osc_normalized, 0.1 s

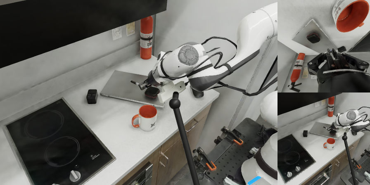R 563 121 148, 61 0 -79, 1 100 1, 13. Camera 46 581 741, 57 -47 -67, -64 -77 0

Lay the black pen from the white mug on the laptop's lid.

[0.078, 0.004, -0.041, -0.004, -0.016, -0.090, 0.99]
